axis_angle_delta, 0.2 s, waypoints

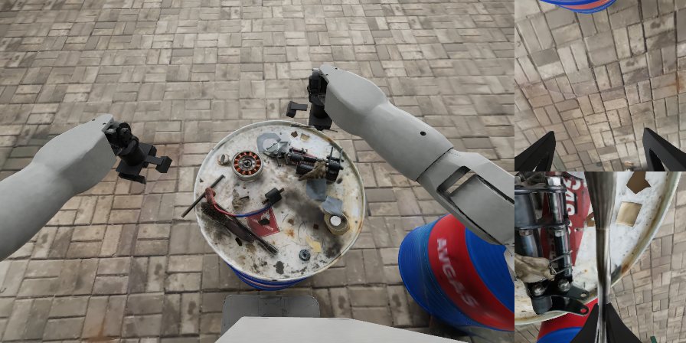R 675 -137 151, 6 -15 -99, 98 -19 9, 6. L 518 416 126, 0 0 -100, -97 22 0, 69. Base. Head 0 64. Camera 162 59 837, 45 1 -89, 1 -100 -1

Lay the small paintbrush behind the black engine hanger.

right position: 2.3 -1.9 -3.7; rotation: -0.05 -0.02 -1.00 4.9; gripper: 0.0
left rotation: 0.71 -0.07 0.70 0.2; gripper: 7.1
base: 0.0 0.0 0.0
